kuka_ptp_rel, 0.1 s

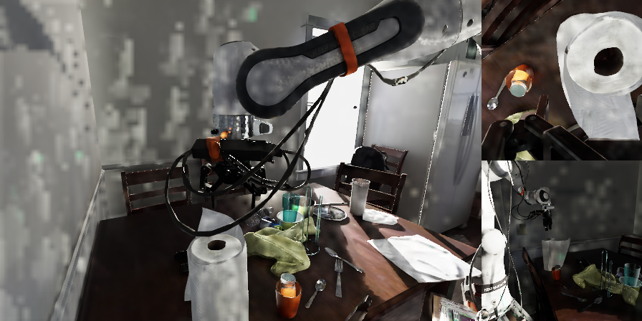R joints 1 -3 19 -116 -2 114 82, 515 184 369, 1 -4 -100, 87 50 -1, 88. Camera 200 573 604, 59 -77 -23, -79 -61 1

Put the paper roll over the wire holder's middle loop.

PTP_REL {A1 -0.15, A2 1.81, A3 0.41, A4 1.42, A5 -0.12, A6 0.03, A7 4.44}
